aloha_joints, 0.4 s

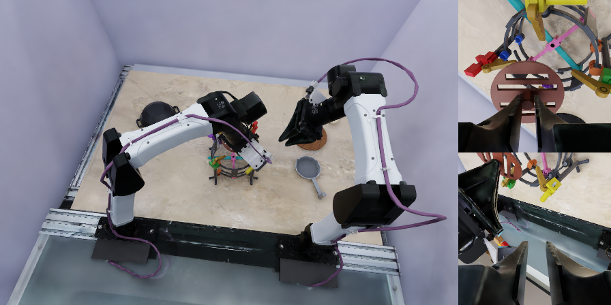R joints 5 93 103 -91 -35 17, 256 -175 283, 7 57 -82, -15 -80 -58, 21. L joints -56 112 113 -71 -1 78, 286 -35 202, 20 -27 -94, -70 63 -33, 15. Camera -118 -37 864, 47 3 -88, 10 -99 2
[-0.981, 1.961, 1.973, -1.237, -0.012, 1.362, 0.17, 0.083, 1.623, 1.801, -1.595, -0.607, 0.303, 0.25]

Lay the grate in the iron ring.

[-0.975, 1.963, 1.887, -1.166, -0.040, 1.353, 0.00, 0.042, 1.256, 1.374, -1.303, -0.229, -0.255, 0.26]
